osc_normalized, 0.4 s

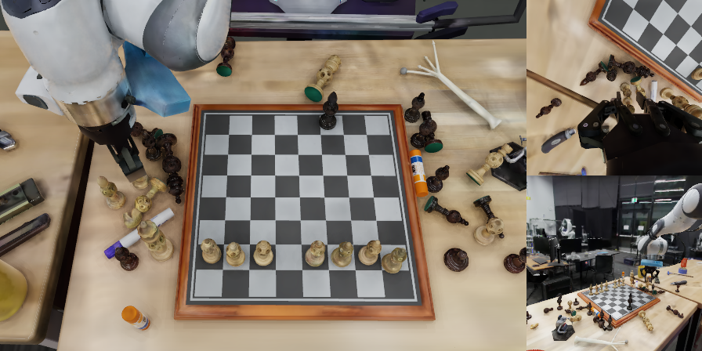R 523 -312 68, 0 -1 -100, 87 50 0, 38. Camera 862 -104 693, -45 0 -89, 0 100 -1

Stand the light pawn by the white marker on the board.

[0.001, 0.000, -0.085, 0.000, 0.000, 0.000, 0.09]
